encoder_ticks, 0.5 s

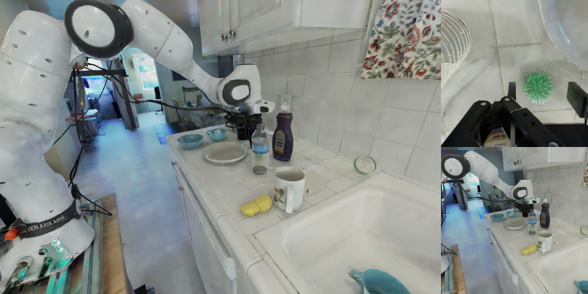R joints -7 31 3 -96 -3 136 11, 716 -49 51, 14 -3 -99, 20 98 0, 60. Camera 217 -602 376, 46 80 -38, 85 -52 -7
1973,2406,2085,960,2008,3591,2168,60

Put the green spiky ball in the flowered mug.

1975,2437,2083,967,2004,3632,2170,60
